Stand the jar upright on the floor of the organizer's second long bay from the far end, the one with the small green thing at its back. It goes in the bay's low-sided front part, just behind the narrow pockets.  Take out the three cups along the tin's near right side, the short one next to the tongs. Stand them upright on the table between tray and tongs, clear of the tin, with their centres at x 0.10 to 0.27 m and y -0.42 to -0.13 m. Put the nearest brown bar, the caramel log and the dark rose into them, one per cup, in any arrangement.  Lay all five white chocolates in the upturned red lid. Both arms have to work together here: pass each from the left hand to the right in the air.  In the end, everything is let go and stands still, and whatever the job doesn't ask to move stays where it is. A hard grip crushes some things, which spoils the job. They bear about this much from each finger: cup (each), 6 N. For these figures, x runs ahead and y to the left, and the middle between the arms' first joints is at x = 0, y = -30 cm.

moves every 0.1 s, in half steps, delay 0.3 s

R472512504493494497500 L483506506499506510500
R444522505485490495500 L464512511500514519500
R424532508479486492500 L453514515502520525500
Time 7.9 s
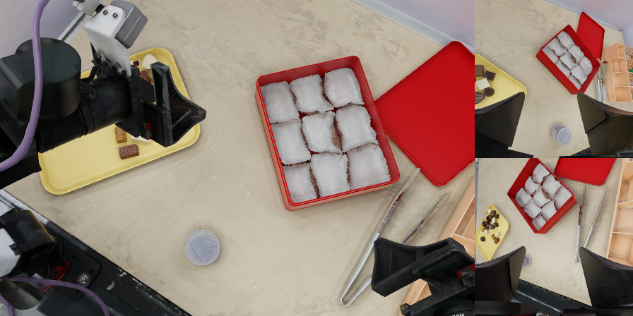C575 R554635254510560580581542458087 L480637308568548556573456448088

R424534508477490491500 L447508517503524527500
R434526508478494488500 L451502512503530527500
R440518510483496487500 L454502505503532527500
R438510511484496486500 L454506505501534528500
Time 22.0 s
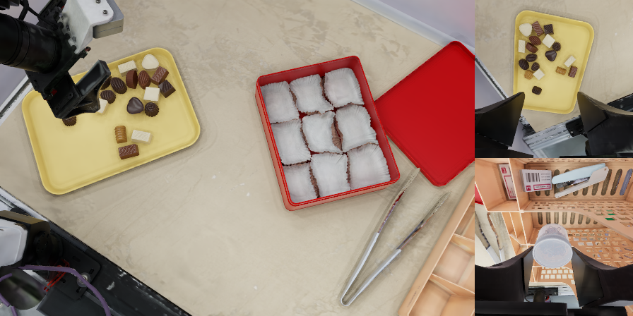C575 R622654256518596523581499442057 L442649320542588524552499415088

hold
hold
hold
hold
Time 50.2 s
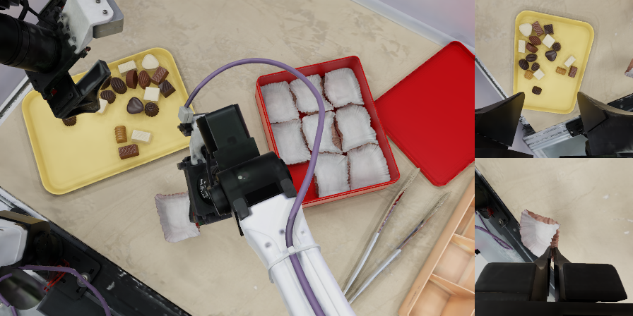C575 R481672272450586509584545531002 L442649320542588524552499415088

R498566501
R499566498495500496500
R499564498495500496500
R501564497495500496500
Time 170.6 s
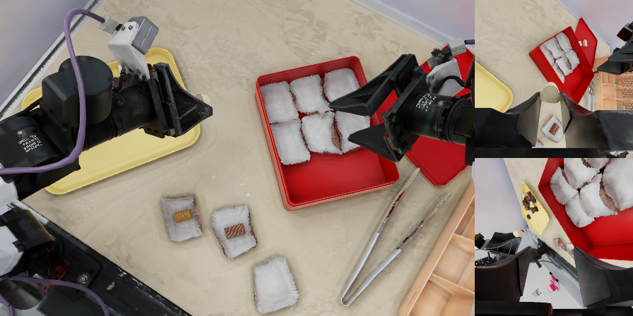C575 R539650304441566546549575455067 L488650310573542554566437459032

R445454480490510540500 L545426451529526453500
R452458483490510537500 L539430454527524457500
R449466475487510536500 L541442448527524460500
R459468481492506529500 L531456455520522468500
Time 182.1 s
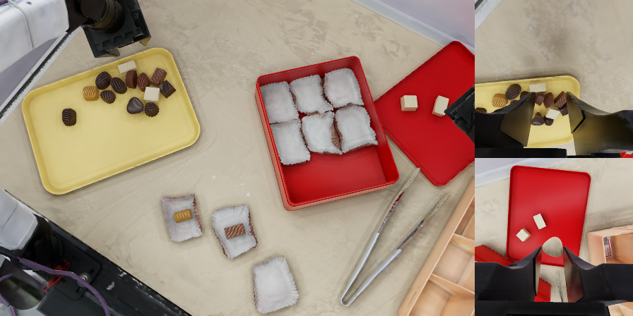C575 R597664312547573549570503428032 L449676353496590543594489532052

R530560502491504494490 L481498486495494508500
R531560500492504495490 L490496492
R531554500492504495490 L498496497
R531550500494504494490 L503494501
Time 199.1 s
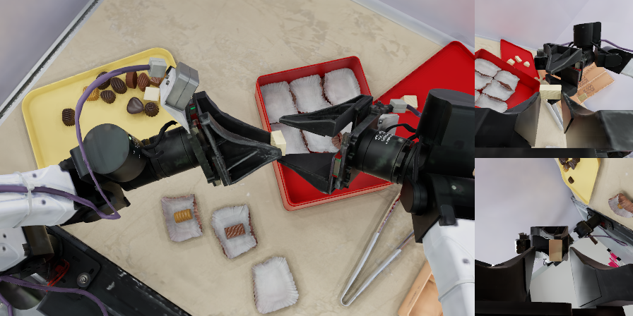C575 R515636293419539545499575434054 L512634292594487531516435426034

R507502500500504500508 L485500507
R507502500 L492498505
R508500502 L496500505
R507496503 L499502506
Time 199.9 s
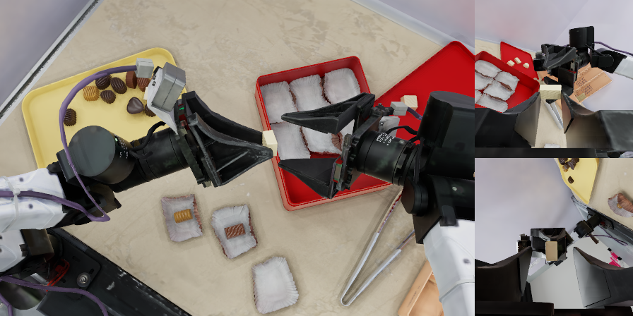C575 R516637293419538545498575433066 L510633291594486531515436425034

R500494500
R500494500
R500494500
R500496500
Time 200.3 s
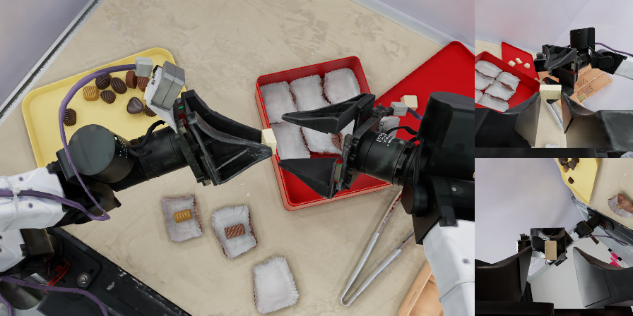C575 R516637293419538545498575434066 L509633292594486532516436425034

hold
hold
hold
hold
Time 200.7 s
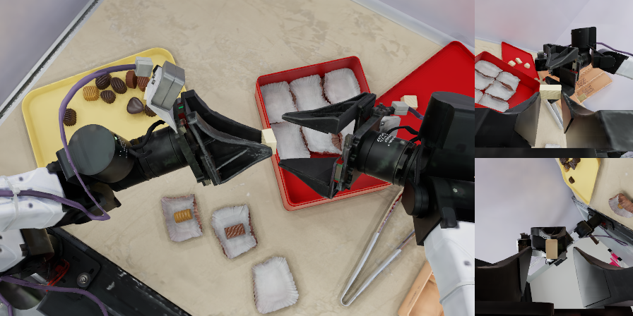C575 R516636293420538546498575434066 L509633292594486532516436425034

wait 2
L509502504
L519502507
L517502508
L523500507
L525486506
L528480503505500492500
L527472505506500491500
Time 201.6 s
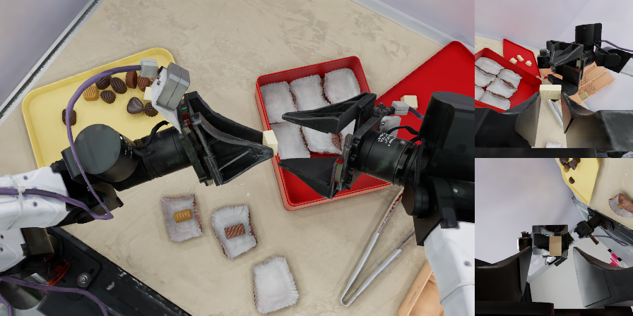C575 R516636293420538546498575434066 L510635292594489532517435426034

L527468505507500489500
L527466502507500489500
L531468500507500489500
L526468500505498490500
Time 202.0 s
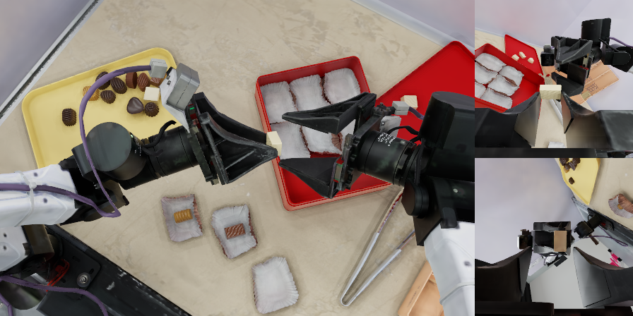C575 R516637293420538546498575434066 L512638293594492532519435427034

L522466501507498489500
L517464504507498489500
L515464505507498489500
L514466503505498490500
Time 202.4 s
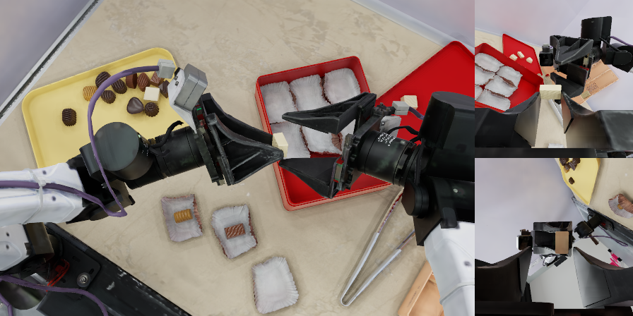C575 R516637293420538546498575434066 L514639292595491531518435427034

L514466503505498490500
L511470503506498491500
L508482502504498495500
L504494502
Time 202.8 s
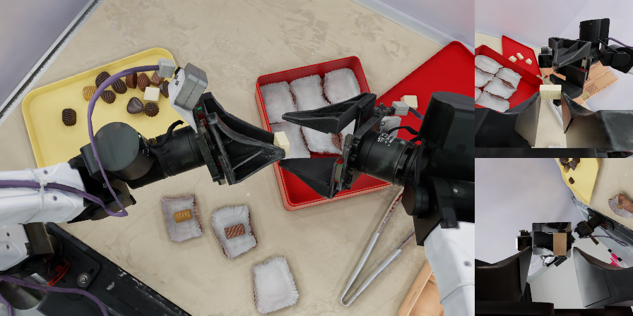C575 R516637293420538546498575434066 L514637293594490531517435426034

hold
hold
hold
hold
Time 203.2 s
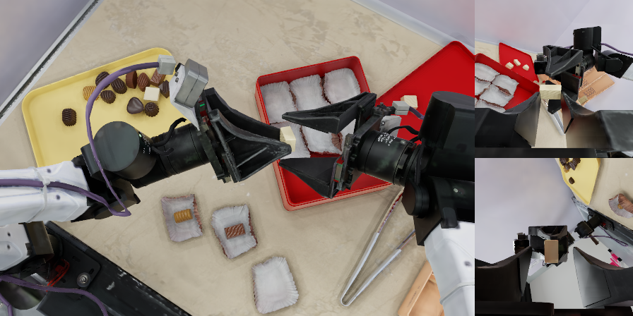C575 R516636293420538546498575434066 L516634293594486532516436425034

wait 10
R500500500500500500460
R500500500500500500460
R500500500500500500460
R500500500500500500485
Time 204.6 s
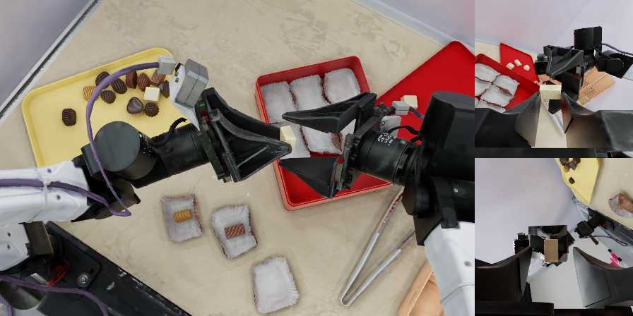C575 R516636293420538546498575434060 L516634293594486532516436425034

R500500500500500500490
R500500500500500500493
R499500498500500500493
R499502498500500500493
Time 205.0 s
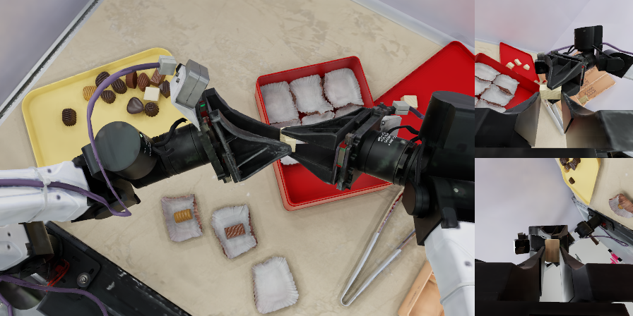C575 R516636293420538546498575434020 L516634293594486532516436425034

hold
hold
L500500500500500500515
L500500500500500500515
L500500500500500500512
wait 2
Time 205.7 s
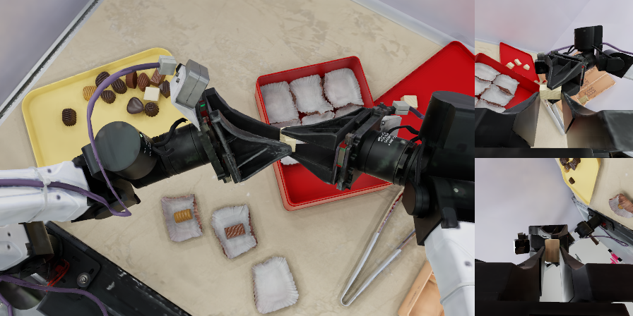C575 R516636293420538546498575434020 L516634293594486532516436425041

hold
L469500500
L438498499499498503500
L437498497
R520506506507496484490 L431514510494494513490
R541510512512492471490 L441540523488490526490
R559514515517488459490 L439572538480486543493
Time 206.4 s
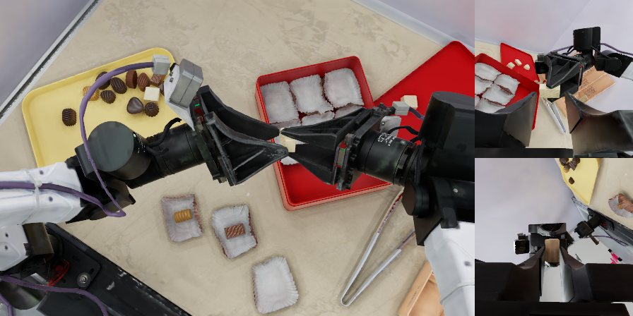C575 R516637293420538546498575434020 L512632293593485533516436425047

R574528520517486452490 L436582545477482550500
R574554512508486450490 L437586547475482554500
R571564507506484449490 L439580550475482554500
R568562502506484449490 L438574548476482553500
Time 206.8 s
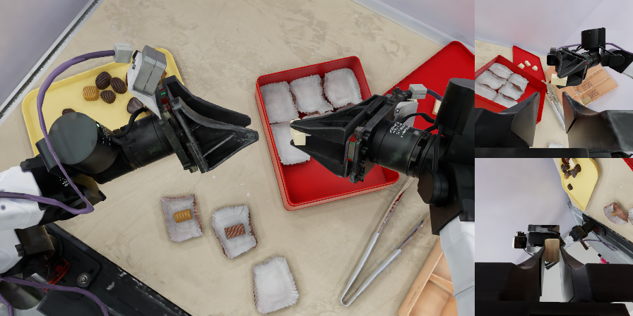C575 R521633295424543548509581442020 L503631297592492540526436428038

R570556503507482448490 L434572546476482553500
R574552505509484447490 L432570543476482553500
R575550507511484446490 L431568544478482552500
R575556502509484447490 L432566545477482550500
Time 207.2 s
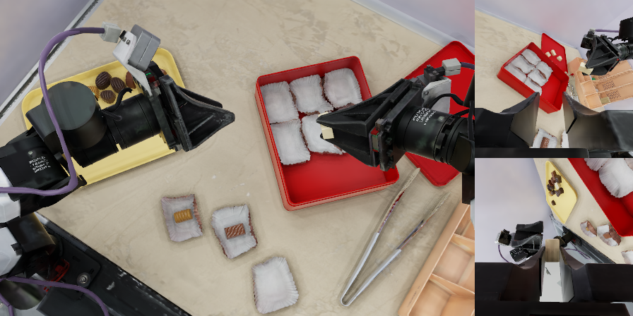C575 R531637298433556548531581450020 L494639307585517550548437439038

R577556501509484447490 L430572546476480553500
R578556503512484448490 L428572548476478553500
R579554505512484448490 L426568547478478552500
R580550511514484447490 L422564549478476552500
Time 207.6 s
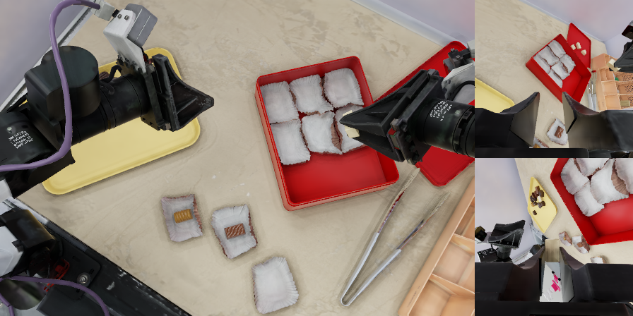C575 R540640299445567550553574460020 L486645314574539555566445450038

R582546514514484447490 L420562550478476552500
R585540522515484445490 L419560548480476551500
R587536530519484443490 L418558547480476551500
R592530537519484443490 L417558545480476551500
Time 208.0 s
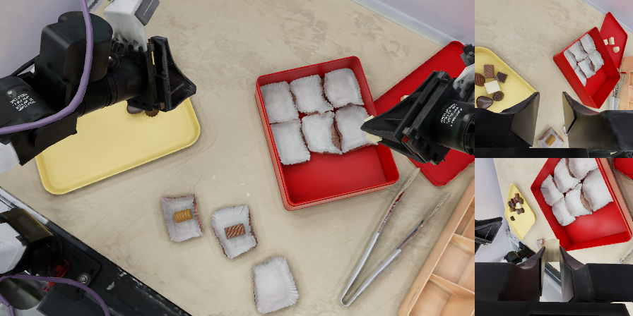C575 R549645299458574552572562469020 L478652323557560557582457462038

R593528543521484444490 L420556546479476549500
R594528540521484444490 L428562536479480546500
R594530540521484444490 L433570525477482543500
R591538535518486446490 L448582507475488535500
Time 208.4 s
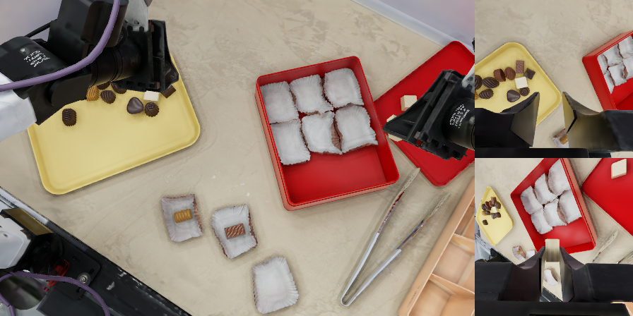C575 R559648301472578556586546479020 L469659331536575555593474475038

R586540531516486447490 L458590498473492531500
R579538531517488452490 L468566494481494522500
R575534533519488455490 L475536494488496515500
R570536536519490462490 L480510498495496508500
